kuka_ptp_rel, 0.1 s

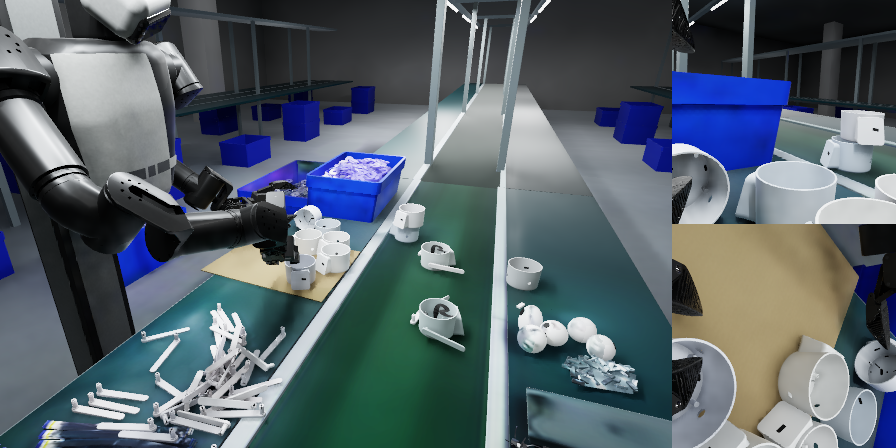R joints -53 -13 90 -81 -25 18 37, 291 213 61, -23 71 -66, 94 33 3, 32. L joints 51 14 7 -114 -44 34 37, 213 528 126, 73 67 -9, -3 -10 -99, 92. Camera 730 -727 607, -27 88 -39, 96 29 -1

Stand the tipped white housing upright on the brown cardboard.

R: PTP_REL {A1 -1.30, A2 -2.70, A3 -0.74, A4 -4.21, A5 -1.12, A6 1.50, A7 0.36}
R: GRIP(34.1)
